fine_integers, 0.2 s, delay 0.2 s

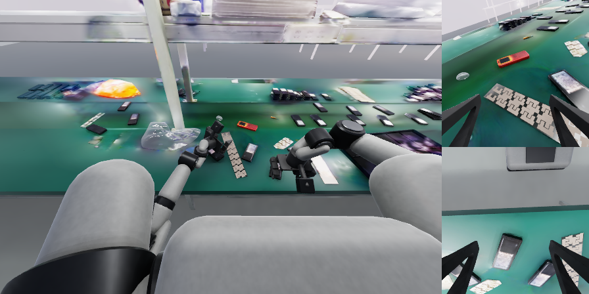R 349 -187 110, -1 1 -100, 3 100 1, 89. L 589 41 98, 73 -64 -24, -68 -71 -19, 89. Base. Camera 65 59 566, 69 0 -72, 0 -100 1
34922,-18703,10998,-420,-31323,-117,8898,58916,4070,9796,20229,-9959,16971,8885,0,0,0

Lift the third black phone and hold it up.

34922,-18702,10998,-420,-31323,-117,8962,58918,4069,9825,20228,-9959,16972,8884,1677,-498,9
